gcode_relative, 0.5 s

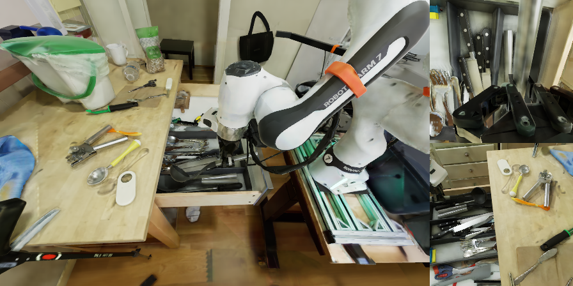R 456 29 -39, 2 0 -100, -18 98 0, 21. Camera 507 336 431, -3 -65 -76, -100 -2 6

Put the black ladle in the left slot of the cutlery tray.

G91 G1 X32.8 Y7.0 Z-47.6 A2.4 B-12.1 C-0.5 S0.1
